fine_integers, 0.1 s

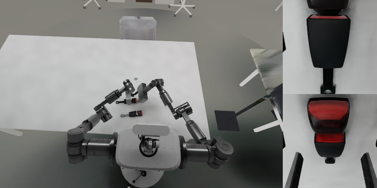R 525 111 63, -6 50 -86, -99 -14 -2, 94. L 515 175 58, 0 0 -100, -99 -15 0, 94. Camera -109 40 1359, 47 1 -88, 5 -100 1
52547,11097,6255,-20652,17882,5437,9400,51462,17460,5769,-23812,20482,-48,9400

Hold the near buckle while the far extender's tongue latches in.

done
